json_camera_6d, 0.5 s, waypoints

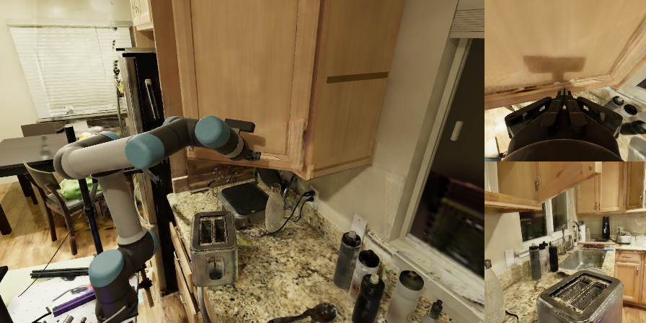R 26 -13 925, 36 22 91, 90 19 -40, 1. Camera 919, 0 -91 -42
{"arm": {"position": [0.026, -0.013, 0.925], "rotation": [0.261, -0.957, 0.127, 0.896, 0.191, -0.402], "gripper": 0.001}}

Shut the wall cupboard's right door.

{"arm": {"position": [0.031, -0.030, 0.960], "rotation": [0.312, -0.945, 0.092, 0.841, 0.230, -0.490], "gripper": 0.000}}
